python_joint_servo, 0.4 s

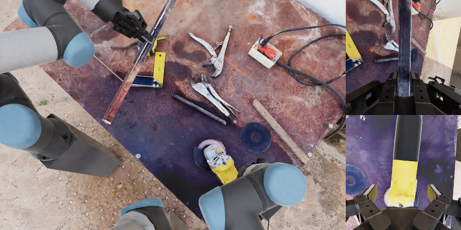R joints -204 -112 139 -116 -85 73, 324 -263 135, 2 9 -100, -99 13 0, 85. L joints -189 -100 132 -151 -133 -38, 422 191 263, 24 -73 -64, 20 -61 77, 19. Camera 175 -143 909, 20 18 -96, 68 -73 0
right.servo_j([-3.564, -1.953, 2.424, -2.017, -1.479, 1.281])
right.gripper.move(0.085)
left.servo_j([-3.296, -1.741, 2.310, -2.637, -2.324, -0.669])
left.gripper.move(0.019)

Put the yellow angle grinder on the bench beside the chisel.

right.servo_j([-3.568, -1.951, 2.460, -2.060, -1.467, 1.371])
left.gripper.move(0.000)
